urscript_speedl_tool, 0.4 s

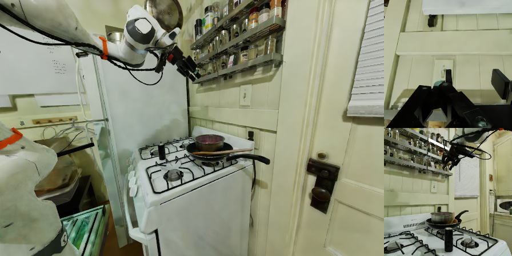R 26 -119 651, 69 67 27, -41 5 91, 54. Camera 327, -1 21 98, 100 5 0

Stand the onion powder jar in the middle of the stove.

speedl(in_tool([-0.218, -0.079, 0.020, 0.12, -0.43, 0.15]), a=5)
rq_move(95)
